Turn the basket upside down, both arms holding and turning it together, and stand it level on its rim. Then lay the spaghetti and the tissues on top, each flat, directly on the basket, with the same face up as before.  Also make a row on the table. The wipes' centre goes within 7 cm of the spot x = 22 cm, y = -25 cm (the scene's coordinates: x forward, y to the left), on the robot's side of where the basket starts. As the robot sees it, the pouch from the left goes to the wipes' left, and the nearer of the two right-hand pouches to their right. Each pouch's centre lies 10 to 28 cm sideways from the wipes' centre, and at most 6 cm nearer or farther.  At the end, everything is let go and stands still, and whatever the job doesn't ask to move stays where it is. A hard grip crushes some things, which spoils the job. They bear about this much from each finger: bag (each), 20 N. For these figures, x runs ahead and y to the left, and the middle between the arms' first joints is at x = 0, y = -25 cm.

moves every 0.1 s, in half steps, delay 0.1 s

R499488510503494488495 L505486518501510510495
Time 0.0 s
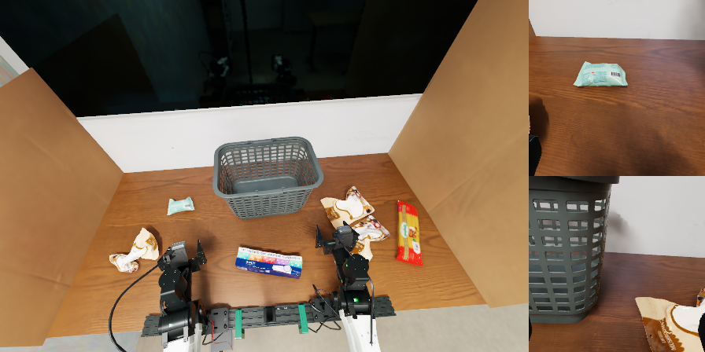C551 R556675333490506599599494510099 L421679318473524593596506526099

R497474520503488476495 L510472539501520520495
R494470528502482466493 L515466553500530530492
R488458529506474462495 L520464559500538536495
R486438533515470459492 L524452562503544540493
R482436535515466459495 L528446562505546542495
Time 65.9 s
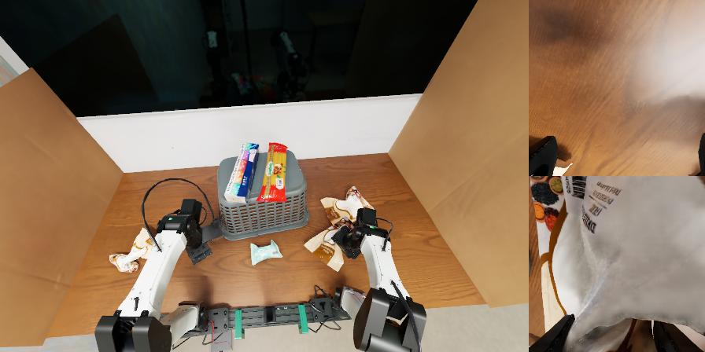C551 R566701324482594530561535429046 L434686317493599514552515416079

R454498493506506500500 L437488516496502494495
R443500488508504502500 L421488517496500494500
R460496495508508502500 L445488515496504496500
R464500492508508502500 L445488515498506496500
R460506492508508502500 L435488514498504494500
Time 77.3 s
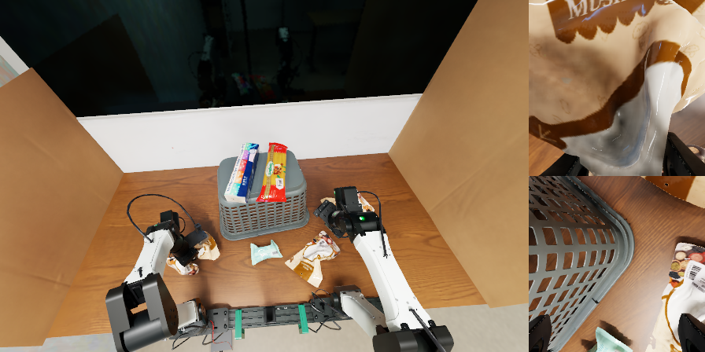C551 R551671338486585551569546443075 L422704314505600506573500432041

R506458530516500495500 L522514495
R506458528516500497500 L522516495
R506458526516500497500 L518514495
R504462524514500497500 L514510495
R503464520512500497500 L510506499
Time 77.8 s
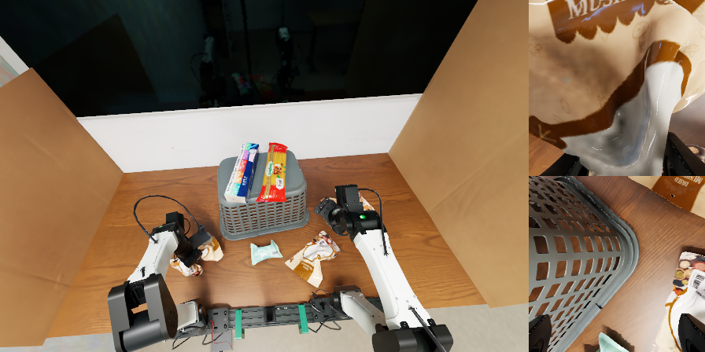C551 R551670340487583554570546445075 L425706314505600505574499433040

R503466520512500499500 L510506499
R503466518512502499500 L510506499
R503466518512502499500 L508504497
R501474514508500499500 L506502498
R501486508 L504500500
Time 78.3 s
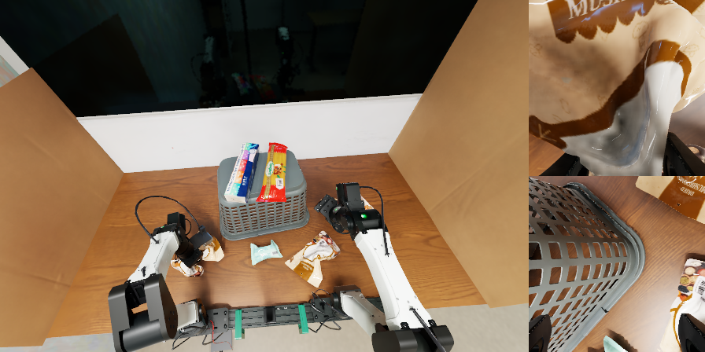C551 R551666342487581557570548447075 L426707313505600505575499434040

R502494504
hold
hold
hold
hold
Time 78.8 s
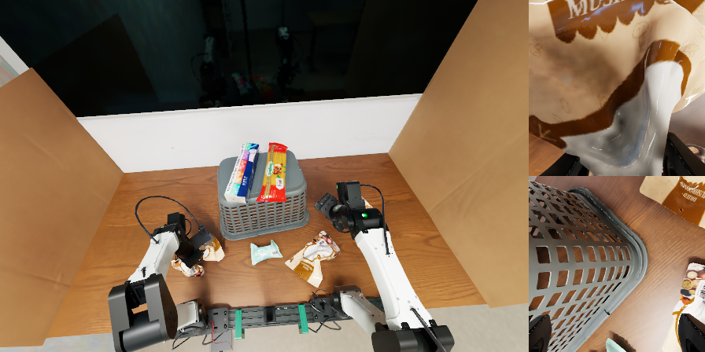C551 R552665343487581558570549448075 L426707313506600505575498434040

hold
L518508493
L537514486498500500500
L541518483
L535518488
L519524487496494502500
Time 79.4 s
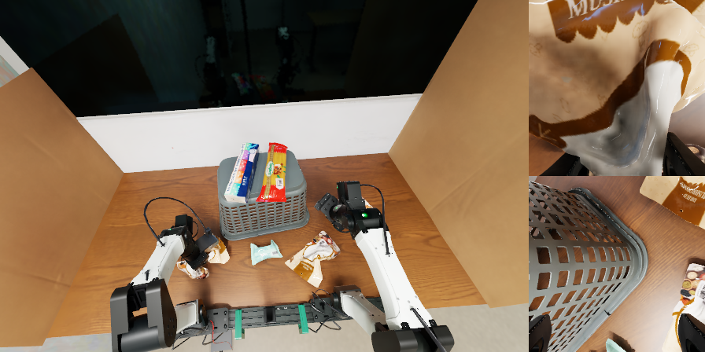C551 R552665343487581558570549448075 L432709312507600505573498432040

L509530485494494502500
L498522498498496502500
L495512512502498502500
L495506510502498502530
L496506502498498502530
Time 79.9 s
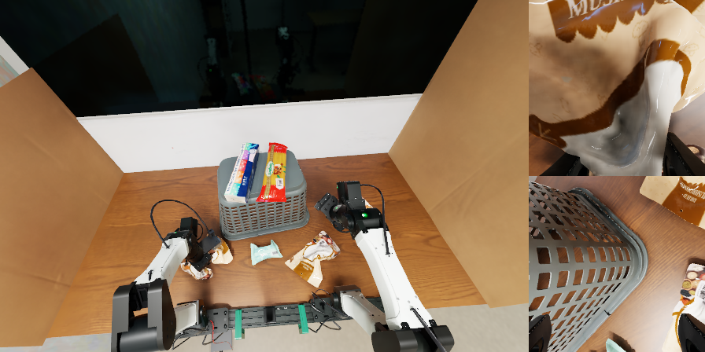C551 R552665343487581558570549448075 L434712312507600507574500433047

L496506498496498502516
L496508498
L496508498
L496506498
L496482496
L494456496
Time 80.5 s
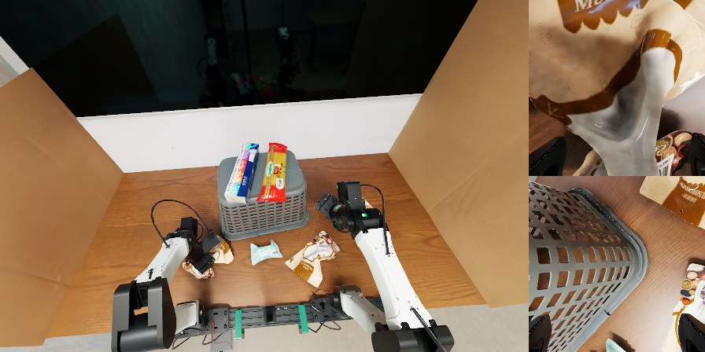C551 R552665343487581558570549448075 L434712312507600507575499434069

L492424501
L489400519510500503500
L488390529524498505500
L486392531532494506500
L483392541542488507508
